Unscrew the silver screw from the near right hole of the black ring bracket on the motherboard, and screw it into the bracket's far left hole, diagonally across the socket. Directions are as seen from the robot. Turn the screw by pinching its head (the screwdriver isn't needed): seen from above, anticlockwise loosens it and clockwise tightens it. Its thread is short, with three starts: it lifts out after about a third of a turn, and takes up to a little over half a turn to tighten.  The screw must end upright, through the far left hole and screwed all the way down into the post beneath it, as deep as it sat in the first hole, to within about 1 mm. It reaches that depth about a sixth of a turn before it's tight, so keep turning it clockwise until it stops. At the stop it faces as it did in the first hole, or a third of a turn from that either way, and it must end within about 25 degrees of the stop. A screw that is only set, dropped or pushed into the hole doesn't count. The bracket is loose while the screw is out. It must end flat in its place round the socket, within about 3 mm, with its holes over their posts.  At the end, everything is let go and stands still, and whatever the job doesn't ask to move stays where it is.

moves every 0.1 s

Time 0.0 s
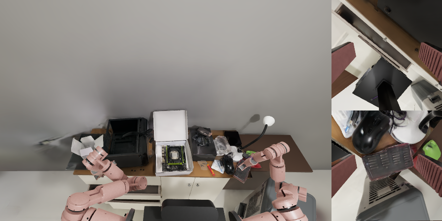C547 R629768374502595531578479559081e656739324 L402769359499595530576481562081e447733327

L506478506505505504500
R500502498 L514457511509510508500
R499502498 L517451516511511509500e527466507
L517451518512511508500e528464504
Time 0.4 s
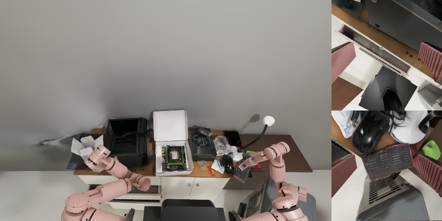C547 R629768374502595531578479559081e656739324 L406754363493591540584484552081e453726330

L518452521512512507500
L515454523512512507500
L509474513507506504500
L503494502
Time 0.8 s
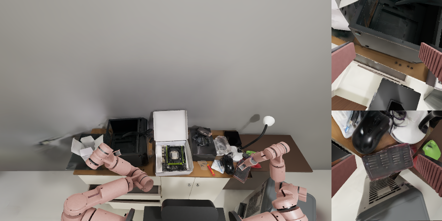C547 R629768374502595531578479559081e656739324 L411737371491583555592485537081e458716332

L502501499
L502501500
hold
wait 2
L500499502500501501500e499500501
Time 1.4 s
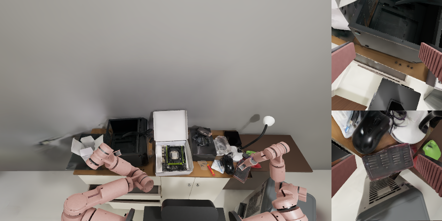C547 R629768374502595531578479559081e656739324 L412737371491583555592486536081e459716331

L499496508501504503500e499501501
L498491517502507507500e498502501
L499487526503510510500e497504501
L502485533503514513500e497505501
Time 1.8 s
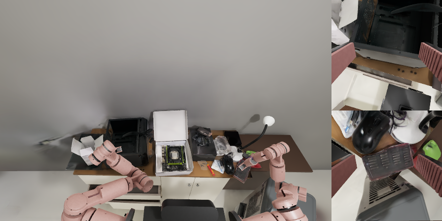C547 R629768374502595531578479559081e656739324 L411733378489580559596493526081e458717332

L507484540503517514500e496505501
L515484546503519515500e495506501
L525486549503522515500e495508501
L536490550503525515500e494508501
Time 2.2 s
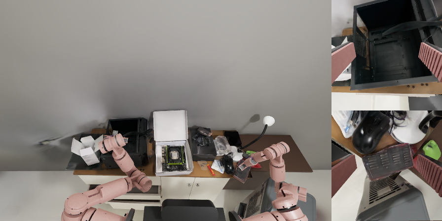C547 R629768374502595531578479559081e656739324 L421725401492573567598518492081e456720332

L546496549503526514500e494509500
L557505546501527511500e493509500
L567515540499529509500e492509501
L574524531498529507500e493509500
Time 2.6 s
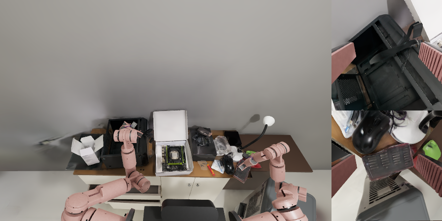C547 R629768374502595531578479559081e656739324 L448729420510572569581534452081e452723333

L577533519497528504500e493510499
L577539508495527502500e492509500
L575545498493525499500e492508501
L570547488491523497500e493508500
